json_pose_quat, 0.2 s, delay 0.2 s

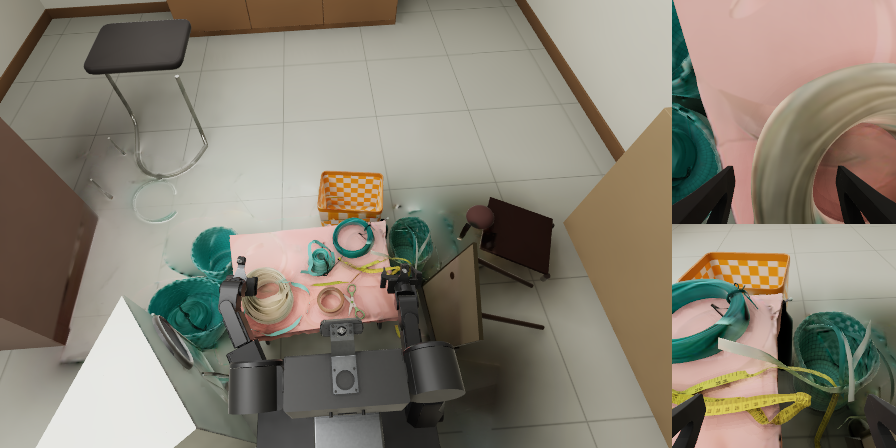R 442 -230 104, 93 -1 -37, -2 -100 -3, 99. L 443 337 77, 51 -7 -86, -15 -99 -1, 63. Camera -161 7 1383, 54 -1 -84, -6 -100 -3
{"right": {"position": [0.442, -0.230, 0.104], "rotation": [0.003, -0.826, 0.017, -0.563], "gripper": 0.099}, "left": {"position": [0.443, 0.337, 0.077], "rotation": [0.016, 0.961, -0.074, 0.267], "gripper": 0.063}}

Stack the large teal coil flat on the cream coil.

{"right": {"position": [0.444, -0.231, 0.104]}, "left": {"position": [0.457, 0.335, 0.136], "rotation": [0.008, 0.932, -0.041, 0.360], "gripper": 0.064}}
